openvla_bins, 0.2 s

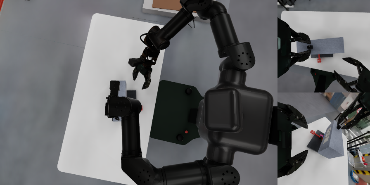R -8 -38 1083, -32 76 56, -53 -63 56, 94. L -120 91 974, 0 12 99, 100 4 0, 29. Camera 1193, 1 -11 -99

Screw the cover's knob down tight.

128 128 128 128 128 128 251 128 129 128 127 128 128 71
